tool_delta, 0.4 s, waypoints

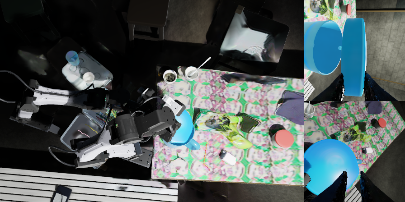R 85 851 182, 64 74 22, 66 -37 -66, 21. L 25 948 228, 92 30 -27, 29 -96 -7, 26. Camera 1782, 0 95 30, 100 0 0

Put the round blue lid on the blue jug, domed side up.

R500500500500500500499 L502494506501500500483
